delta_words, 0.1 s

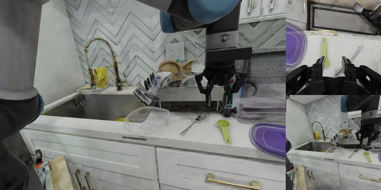R 211 187 405, 0 100 0, -97 0 26, 36. Camera 321, -4 33 94, 99 12 0

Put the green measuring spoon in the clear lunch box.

R right 34 down 62 near 5 cw 5 open 1
